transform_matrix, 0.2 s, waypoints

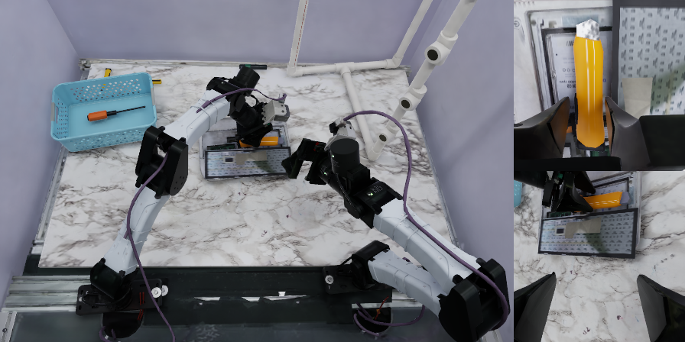R 265 -162 160, 82 33 -48, 10 -89 -45, 88. L 425 -69 45, -1 -59 -81, -100 -1 2, 38. Camera -190 24 964, 48 -8 -87, -9 -100 4
right matrix: 0.570 0.098 0.816 0.265 -0.320 -0.888 0.330 -0.162 0.757 -0.449 -0.475 0.160; gripper: 0.088
left matrix: 0.022 -1.000 -0.011 0.425 -0.806 -0.011 -0.591 -0.069 0.591 0.022 -0.806 0.045; gripper: 0.038

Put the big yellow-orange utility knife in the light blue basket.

left matrix: 0.009 -1.000 -0.007 0.426 -0.798 -0.002 -0.603 -0.071 0.603 0.011 -0.798 0.042
